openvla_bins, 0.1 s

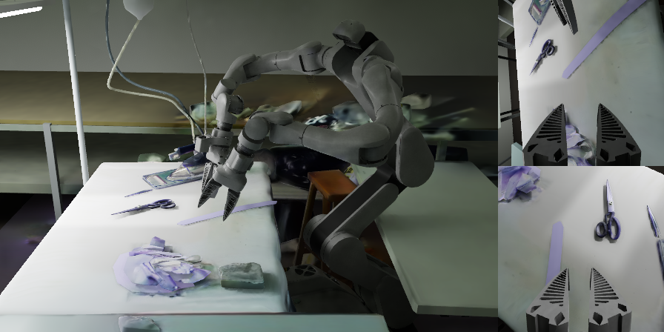R -149 95 1978, -23 96 17, -56 -28 78, 53. L -116 142 1717, -43 79 44, 88 46 4, 80. Camera 826, 0 -94 -34

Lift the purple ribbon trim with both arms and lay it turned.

138 126 127 128 131 128 114 123 127 131 123 135 130 170
